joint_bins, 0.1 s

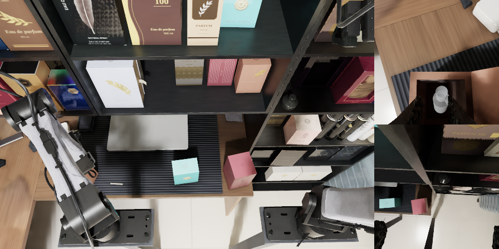R joints -13 77 99 -84 -6 -11, 276 -272 769, 47 0 -88, 0 -100 0, 94. L joints 35 174 59 58 -20 -28, 262 475 159, 22 55 -81, 93 -36 2, 25. Camera -88 49 1132, 47 -1 -89, -2 -100 0

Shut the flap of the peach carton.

128 128 128 128 128 128 255 130 109 120 110 136 126 103
